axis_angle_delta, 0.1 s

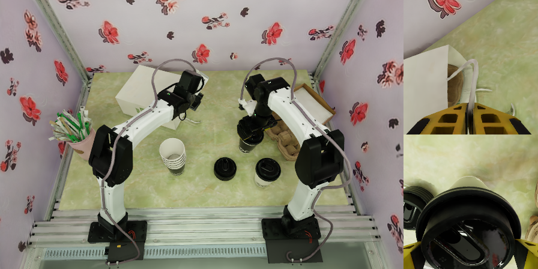R 314 -189 157, 0 6 -100, 43 -90 -6, 75. L 478 40 195, 75 -14 -65, -44 -83 -33, 4. Camera -168 8 965, 51 0 -86, -2 -100 0

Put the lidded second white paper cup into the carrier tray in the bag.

right position: 3.8 1.9 1.5; rotation: 0.78 -0.60 0.16 15.2; gripper: 7.0
left position: -0.3 0.1 -0.6; rotation: 0.47 0.86 -0.20 1.8; gripper: 0.0
